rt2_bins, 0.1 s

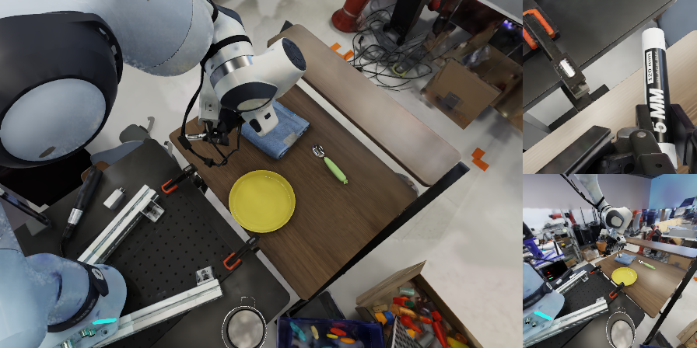R 424 159 104, -46 38 -81, 60 80 4, 17. Camera 245 -275 821, 27 33 -91, 77 -64 0

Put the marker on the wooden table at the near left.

0 132 136 123 131 131 127 255
